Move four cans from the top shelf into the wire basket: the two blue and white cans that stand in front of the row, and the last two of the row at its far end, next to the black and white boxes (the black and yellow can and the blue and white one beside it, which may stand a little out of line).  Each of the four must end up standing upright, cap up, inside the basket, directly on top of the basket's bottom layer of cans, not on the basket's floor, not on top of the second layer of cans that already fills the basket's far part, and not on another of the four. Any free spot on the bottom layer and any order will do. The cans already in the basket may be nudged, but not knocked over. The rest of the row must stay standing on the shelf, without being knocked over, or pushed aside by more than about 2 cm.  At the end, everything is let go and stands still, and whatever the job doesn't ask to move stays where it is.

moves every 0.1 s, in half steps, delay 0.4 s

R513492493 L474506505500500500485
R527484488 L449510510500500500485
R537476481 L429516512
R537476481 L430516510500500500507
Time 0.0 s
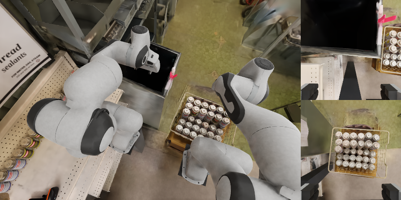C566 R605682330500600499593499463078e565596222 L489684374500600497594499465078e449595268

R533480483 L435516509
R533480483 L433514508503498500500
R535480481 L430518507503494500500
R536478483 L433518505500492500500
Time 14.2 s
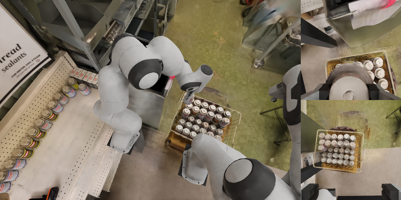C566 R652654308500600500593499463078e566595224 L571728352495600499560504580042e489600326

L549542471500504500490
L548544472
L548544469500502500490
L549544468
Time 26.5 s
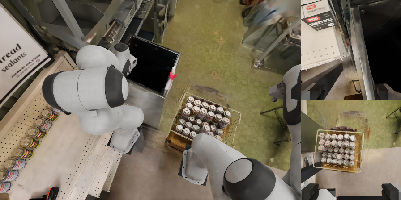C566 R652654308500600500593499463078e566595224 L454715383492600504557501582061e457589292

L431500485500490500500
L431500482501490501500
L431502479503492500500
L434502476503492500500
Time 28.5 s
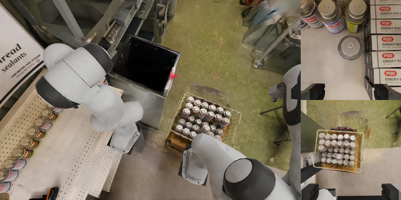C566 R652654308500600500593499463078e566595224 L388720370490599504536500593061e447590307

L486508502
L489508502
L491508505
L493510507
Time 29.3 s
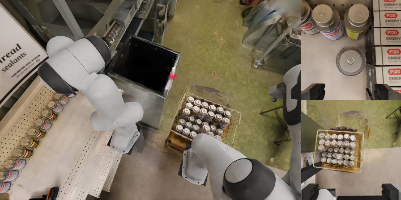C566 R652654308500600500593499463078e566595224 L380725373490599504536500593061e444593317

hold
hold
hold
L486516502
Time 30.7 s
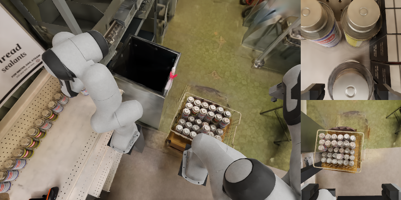C566 R652654308500600500593499463078e566595224 L373737375490599504536500593061e438600332

L500500500500500500487
L500500500500500500487
L500500500500500500487
L501484499
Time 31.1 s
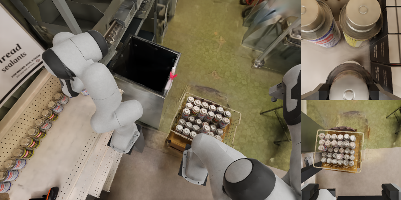C566 R652654308500600500593499463078e566595224 L373738376490599504536500593043e437600333

L504466499
L520430492
L533408488
L547396480
L549396476
L539422480
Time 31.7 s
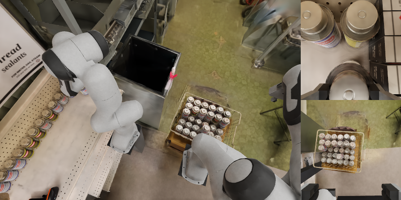C566 R652654308500600500593499463078e566595224 L374732376490599504536500593043e440597325

L526446487
L510482496
L504494502
hold
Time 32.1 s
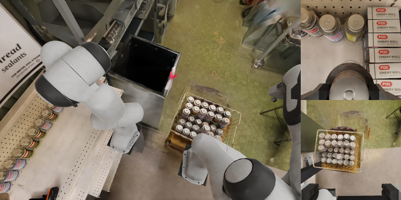C566 R652654308500600500593499463078e566595224 L383711372490599505536499593043e447590303

hold
hold
hold
L527496491
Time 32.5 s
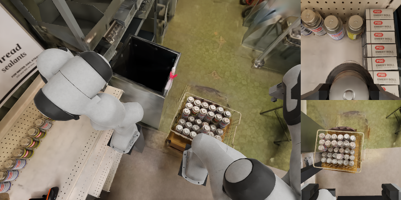C566 R652654308500600500593499463078e566595224 L384709371490599504536500593043e449590295

L556494481
L554494479
L551496493
L556500508
L577500513
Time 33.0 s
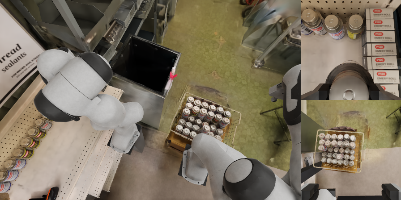C566 R652654308500600500593499463078e566595224 L390709370490599504536500593043e450590293

L575498512
L566498518499502499490
L569500524
L570500528
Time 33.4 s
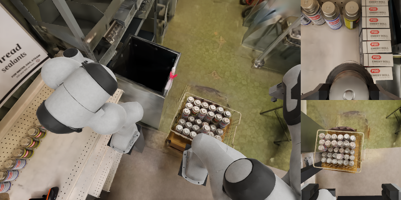C566 R652654308500600500593499463078e566595224 L402708370490599504536500593043e454590285

L567500525500502500490
L567500525
L570502525499502499490
L570502525
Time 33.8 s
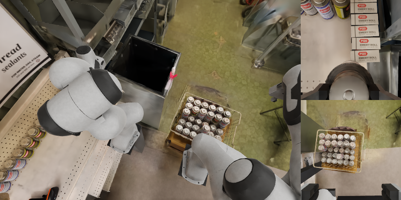C566 R652654308500600500593499463078e566595224 L416708375490599504537500593043e456590283

L567502525497504497490
L567502522
L570502519
L572502515499502499490
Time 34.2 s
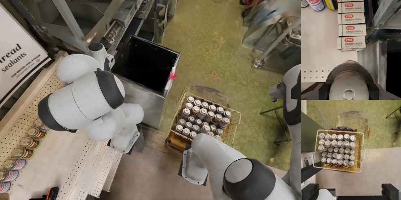C566 R652654308500600500593499463078e566595224 L430708380490599504539501592043e456590284

L572504510
L570502508499504499490
L572502507
L572504501
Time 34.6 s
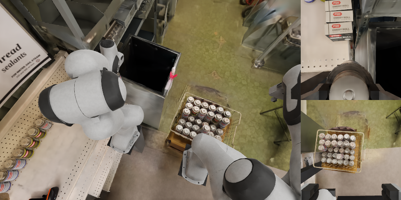C566 R652654308500600500593499463078e566595224 L444709384491600503542501591043e457590287

L571504497499502499490
L572504493499504499490
L571504488
L571506485497502500490
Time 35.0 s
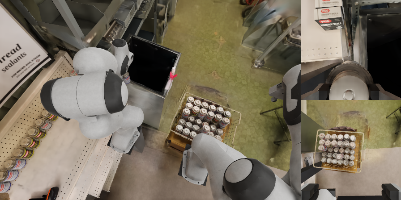C566 R652654308500600500593499463078e566595224 L459709385491600503543501590043e458590288

L570506484
L571504483499502499490
L569504480499504499490
L569504477
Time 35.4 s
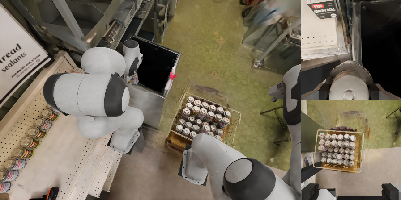C566 R652654308500600500593499463078e566595224 L474710383491600503546501589043e459589288

L567506473497502497490
L567504473
L566504471499502499490
L565504470497504500490
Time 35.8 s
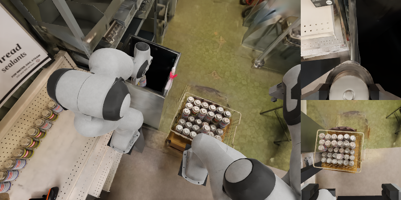C566 R652654308500600500593499463078e566595224 L488711379492600502548502588043e460589289

L566506466
L565506467497502500490
L563504465
L563504465499502499490
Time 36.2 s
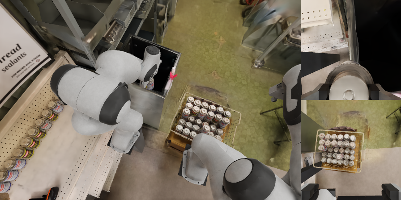C566 R652654308500600500593499463078e566595224 L502712373493600502550502586043e461589289

L563504465
L563506465499504499490
L565508464
L562510464497502500490
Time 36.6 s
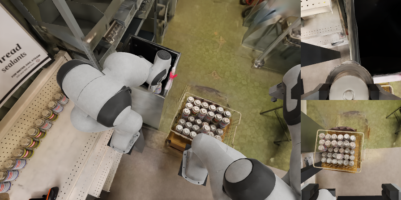C566 R652654308500600500593499463078e566595224 L515713366493600501552503586043e463589290

L562512464497502500490
L562514464499502499490
L562516464499502499490
L559520464499502499490
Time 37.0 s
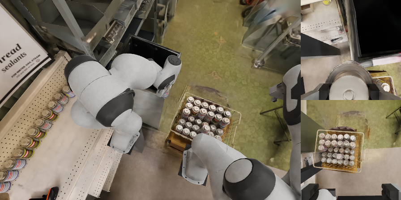C566 R652654308500600500593499463078e566595224 L528714358493600501554503584043e466589293

L559524467497504500490
L559526467
L556528464499502499490
L555530465
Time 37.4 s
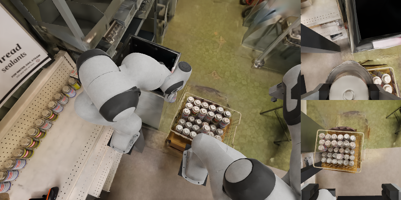C566 R652654308500600500593499463078e566595224 L540717350494600500556503583043e471590298

L552534465500502500490
L554538466499504501490
L554538466
L549540468499502499490
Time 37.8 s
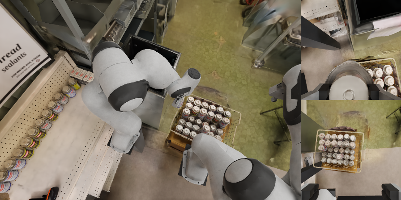C566 R652654308500600500593499463078e566595224 L552723343495600500557503582043e478592307

L546542468
L545546469500504500490
L545548469
L545550469500502500490
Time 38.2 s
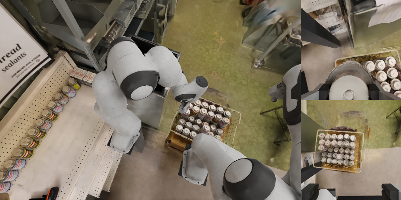C566 R652654308500600500593499463078e566595224 L562730336494600499559504580043e487596316

L542552469499502499490
L539552469499504499490
L539552472
L539552472500502500490
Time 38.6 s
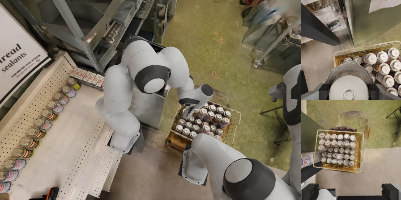C566 R652654308500600500593499463078e566595224 L572740329495600499561504579043e497603323

L539554469
L538556470500504500490
L536556472
L536556472
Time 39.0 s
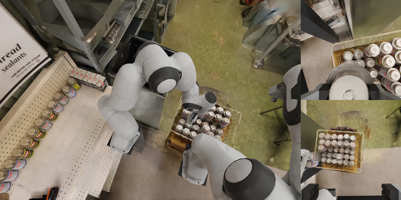C566 R652654308500600500593499463078e566595224 L580750322495600498563505578043e508611326

L533560474500502500490
L532562476
L529564478
L526566478
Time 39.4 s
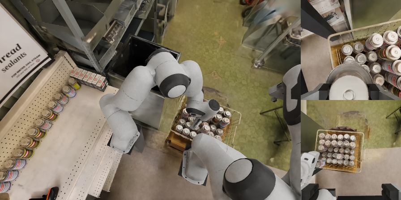C566 R652654308500600500593499463078e566595224 L587762316495600498564505576043e519621326

L523566478
L520568481
L515568486
L512570489
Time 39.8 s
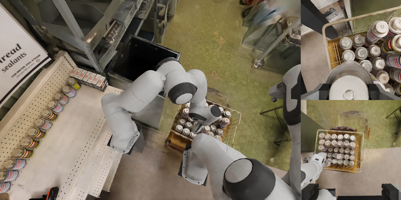C566 R652654308500600500593499463078e566595224 L593775311495600498565505576043e527633324

L507566490
L506542495
L503532497
L501530499
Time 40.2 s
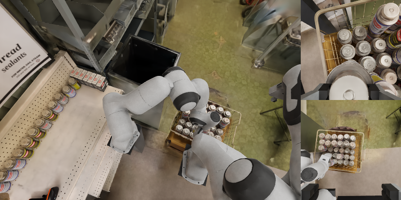C566 R652654308500600500593499463078e566595224 L596789308495600498565505576043e534644321

L499538496
L499534493
L502520496
L501512499
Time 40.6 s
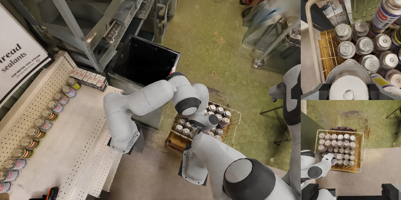C566 R652654308500600500593499463078e566595224 L597796307495600498565505576043e537652320

L499514499
L497516497
L500516497
L500516497
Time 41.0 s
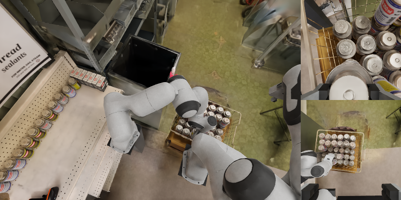C566 R652654308500600500593499463078e566595224 L597801306495600498565505576043e538656319

L499514499
L499508499
hold
hold
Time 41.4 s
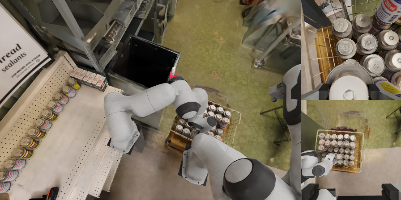C566 R652654308500600500593499463078e566595224 L597804306495600498565505576043e538659319

hold
L497502500
hold
hold
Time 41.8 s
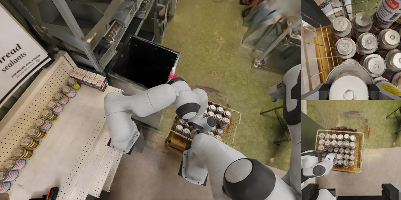C566 R652654308500600500593499463078e566595224 L598805306495600498565505576043e538660319

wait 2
L500500500499502499522
L500500500499502499522
L499500501500500500519
hold
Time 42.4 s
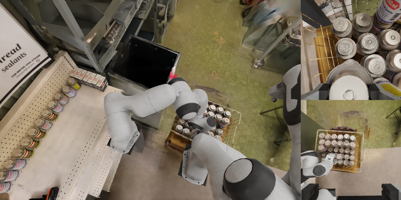C566 R652654308500600500593499463078e566595224 L597805306495600498565505576043e539660318

hold
hold
hold
hold
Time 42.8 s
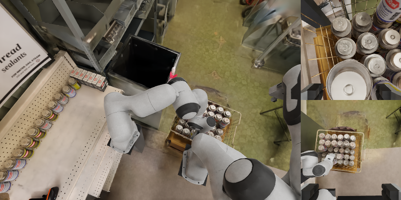C566 R652654308500600500593499463078e566595224 L597805306495600498565505575061e538659318

L499474501
L498446504
L482410519
L466398531
L449406542
L446418545
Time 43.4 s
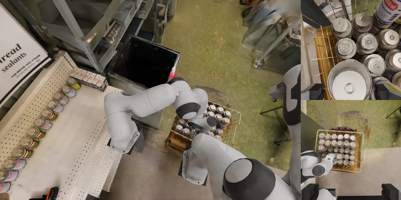C566 R652654308500600500593499463078e566595224 L597800306496600498566504575062e537654319

L445424543
L445422543499498501500
L446418545
L446420545500500503500
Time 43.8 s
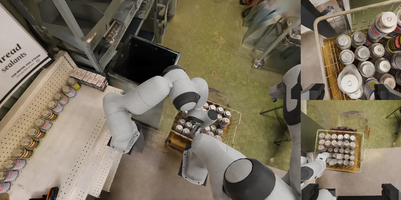C566 R652654308500600500593499463078e566595224 L589781315495600499565504575062e529635323

L446422545501502501500
L445422543503502503500
L445422543503504503500
L443422545501506504500
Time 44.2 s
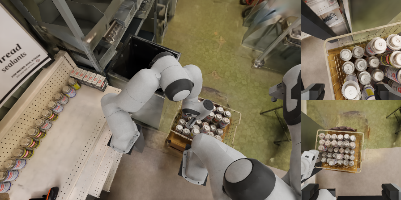C566 R652654308500600500593499463078e566595224 L578764325494600499565505576062e517619325

L439426549500506503500
L435430547500508503500
L430436549501508501500
L429440547501508501500
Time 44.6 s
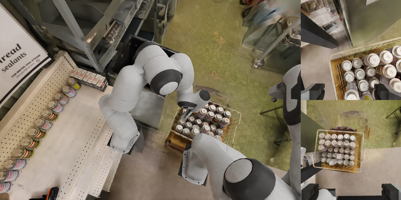C566 R652654308500600500593499463078e566595224 L567748334492600502567504574062e502606324

L435454542501508501500
L444464536501506501500
L451472529501506501500
L446474534501506501500
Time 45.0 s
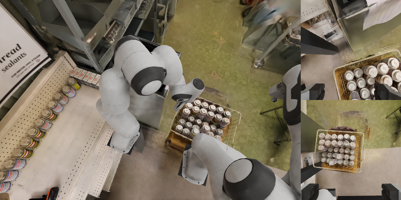C566 R652654308500600500593499463078e566595224 L552734345490599504571505570062e487596317

L442474535501506501500
L442476535501506501500
L444480533501506501500
L442482535
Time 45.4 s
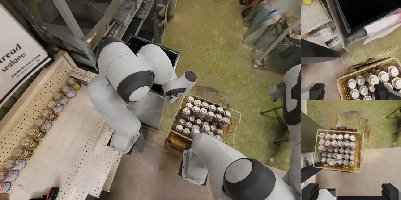C566 R652654308500600500593499463078e566595224 L541727352489599505574505567062e478592310

L442486535501504499500
L439486535503504500500
L438490533
L439492535501504501500
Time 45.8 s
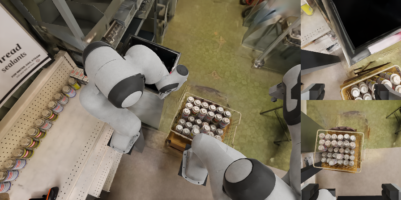C566 R652654308500600500593499463078e566595224 L529723359488599507576505565062e471590304

L439492538503504500500
L439490535
L438490533503502500500
L437492532503500500500
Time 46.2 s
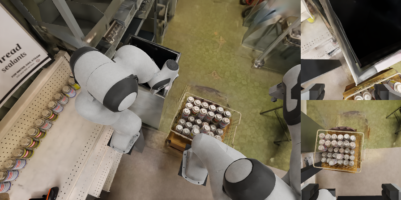C566 R652654308500600500593499463078e566595224 L516721366487599508578505563062e466589300

L437492532504498502500
L437494532
L437492529504498502500
L434492529
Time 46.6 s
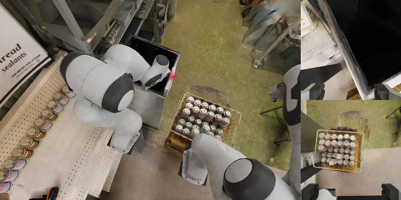C566 R652654308500600500593499463078e566595224 L503719373486599510578504563062e463589298

L434492523503498500500
L433492522503496500500
L431494520503494503500
L431494520503494503500
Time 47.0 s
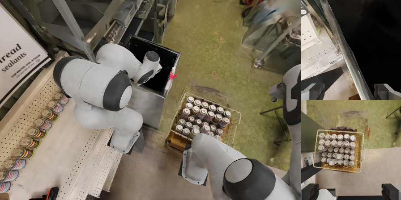C566 R652654308500600500593499463078e566595224 L489718379485598512576504564062e460589296

L431494517503494500500
L430494513503492500500
L430496510503492500500
L432496506504492502500
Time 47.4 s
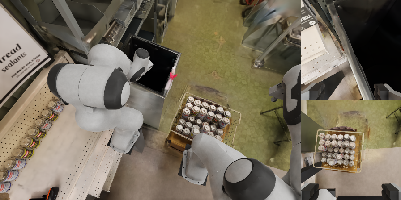C566 R652654308500600500593499463078e566595224 L475716383483598512573504568062e459589294

L430496505504492502500
L428496502503492503500
L429496498501490501500
L429496495503490500500
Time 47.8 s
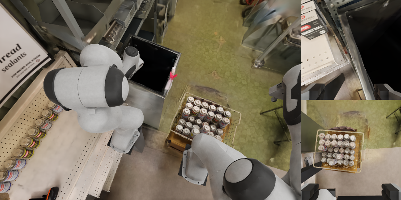C566 R652654308500600500593499463078e566595224 L461715385482598513568503573062e458589293

L431496493504490502500
L428498488504490502500
L431500485503490503500
L431500482503490503500
